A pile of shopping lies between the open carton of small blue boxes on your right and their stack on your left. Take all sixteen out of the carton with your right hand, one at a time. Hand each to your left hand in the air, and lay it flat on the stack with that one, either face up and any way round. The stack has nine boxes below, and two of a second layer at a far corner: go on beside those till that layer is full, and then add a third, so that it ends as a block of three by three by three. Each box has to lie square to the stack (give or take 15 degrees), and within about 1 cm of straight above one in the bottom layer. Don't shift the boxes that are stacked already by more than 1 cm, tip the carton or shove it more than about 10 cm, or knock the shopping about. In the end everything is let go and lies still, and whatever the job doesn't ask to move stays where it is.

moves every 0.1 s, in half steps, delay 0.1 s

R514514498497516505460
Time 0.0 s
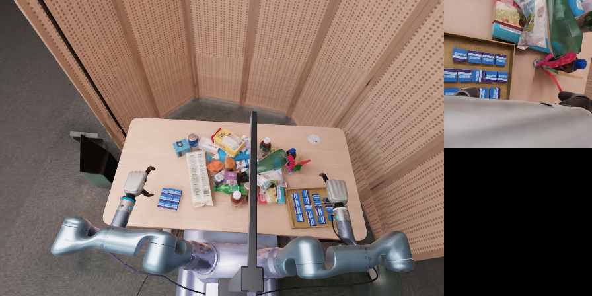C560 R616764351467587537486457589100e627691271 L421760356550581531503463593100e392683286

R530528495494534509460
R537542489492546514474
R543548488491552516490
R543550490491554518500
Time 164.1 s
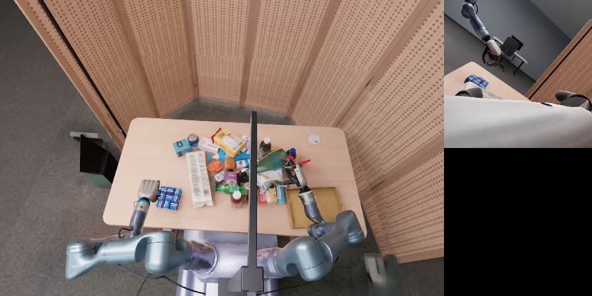C560 R563750366401490504510439579093e614721295 L419792352515598514509485598032e392703273

L493572485511510518490
L503552493506508511490
L504522501505504505490
L505504503
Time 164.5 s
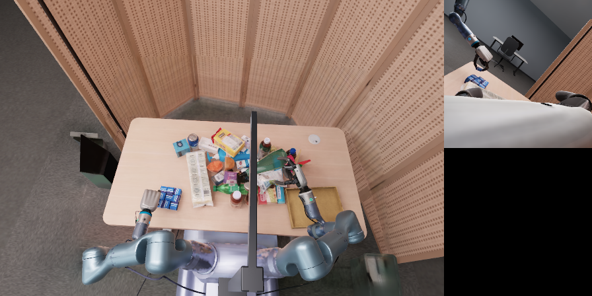C560 R563750366401490504510439579093e614721295 L416806349504598520517480596032e397717271

L503496504
hold
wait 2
L502510502
L503522504
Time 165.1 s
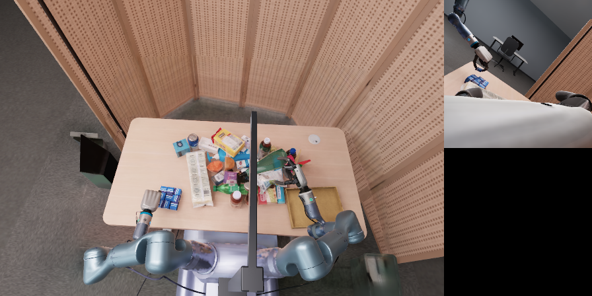C560 R563750366401490504510439579093e614721295 L416806349503598520518479596032e398719271

L502536502
L502540502
L506532501
L509520503
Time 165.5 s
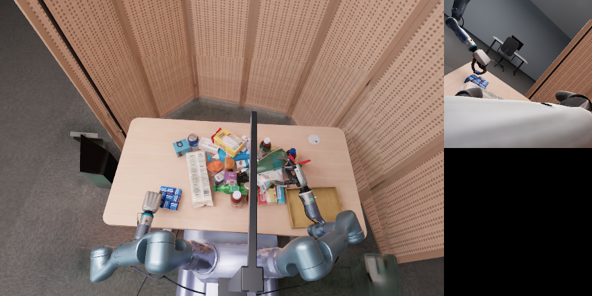C560 R563750366401490504510439579093e614721295 L416813349503598520518479596032e400723272

L507508505
L507504505
L505502503
hold
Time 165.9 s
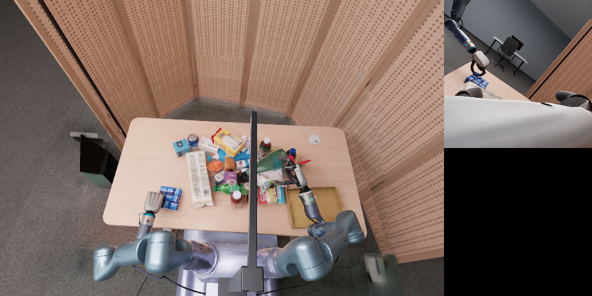C560 R563750366401490504510439579093e614721295 L417815350503598521518479596032e401726273

hold
hold
L500500500500500500532
L500498500500500500532
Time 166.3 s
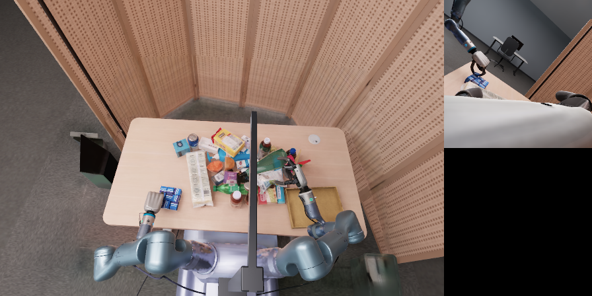C560 R563750366401490504510439579093e614721295 L418815350503598521518479596034e401725273

L500482502500500500517
L502466502500500498505
L501434508
L502410514
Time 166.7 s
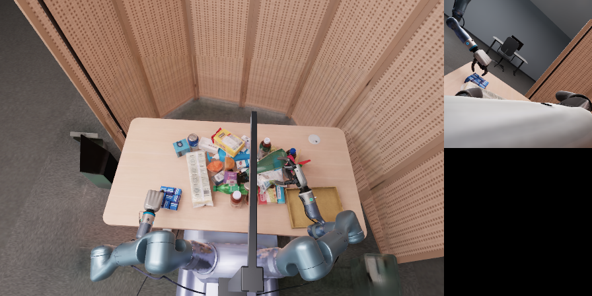C560 R563750366401490504510439579093e614721295 L419810351504598521518479596051e399721273

L509394527
L513394530
L516408532
L516426532
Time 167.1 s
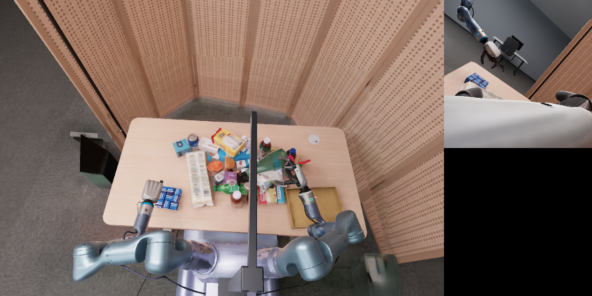C560 R563750366401490504510439579093e614721295 L421789356504598521518479596051e393707273

L512450524
L511466516
L505486507
L502496502
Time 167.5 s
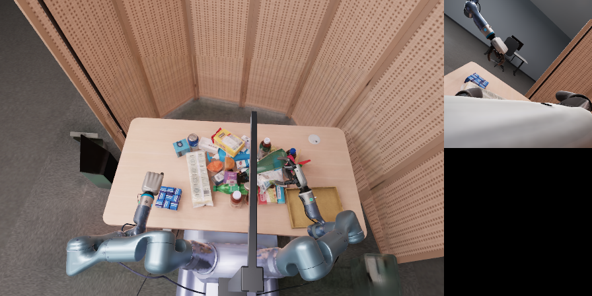C560 R563750366401490504510439579093e614721295 L423780361504598521518479596051e392700276

hold
hold
hold
hold
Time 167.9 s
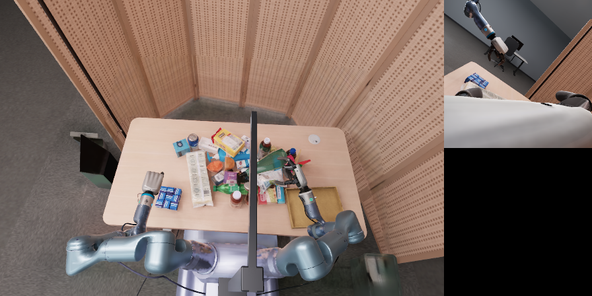C560 R563750366401490504510439579093e614721295 L423780361504598521518479596051e392700276

hold
hold
hold
hold
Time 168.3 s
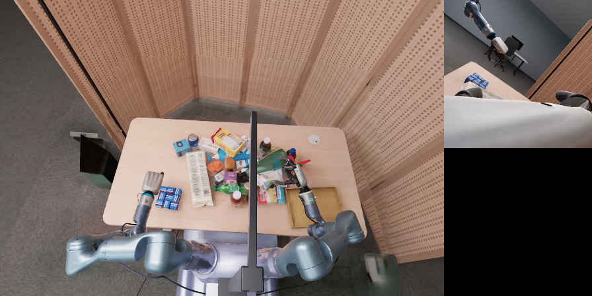C560 R563750366401490504510439579093e614721295 L423780361504598521518479596051e392700276

hold
hold
hold
hold
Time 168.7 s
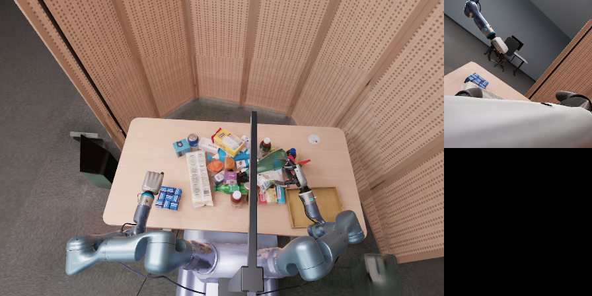C560 R563750366401490504510439579094e614721295 L423780361504598521518479596051e392700276

done
